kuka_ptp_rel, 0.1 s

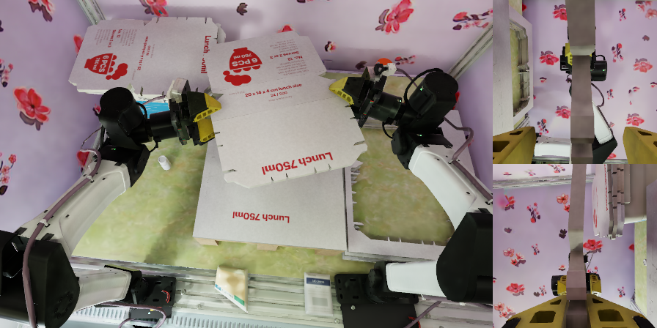R joints -4 86 56 30 -69 91, 394 -176 306, 43 90 -1, -3 1 -100, 8. L joints -12 83 53 29 66 -90, 334 72 307, 21 -98 -1, 2 0 100, 58. Camera -6 10 803, 41 1 -91, -1 -100 -2

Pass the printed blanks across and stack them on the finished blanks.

R: GRIP(0.0)
L: PTP_REL {A1 0.12, A2 0.03, A3 -0.15, A4 0.25, A5 0.08, A6 0.13}
L: GRIP(15.3)
